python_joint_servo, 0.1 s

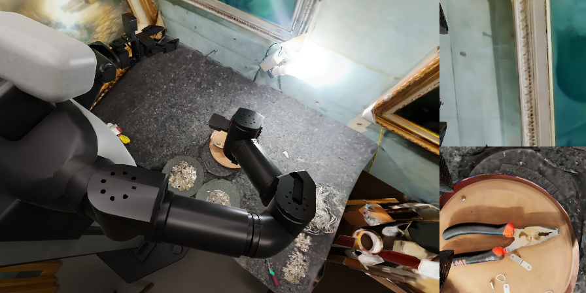R joints -72 -64 99 -120 0 47 60, 368 -280 68, 0 1 -100, 99 17 0, 65. L joints -2 9 2 -121 10 42 -5, 597 225 243, 96 -14 -23, -15 -99 0, 92. Camera 58 -395 951, 30 21 -93, 57 -82 0
right.servo_j([-1.260, -1.121, 1.727, -2.098, 0.005, 0.818, 1.042])
right.gripper.move(0.065)
left.servo_j([-0.036, 0.156, 0.038, -2.108, 0.173, 0.736, -0.083])
left.gripper.move(0.092)

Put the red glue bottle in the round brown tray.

right.servo_j([-1.248, -1.322, 1.722, -2.171, -0.028, 0.783, 1.005])
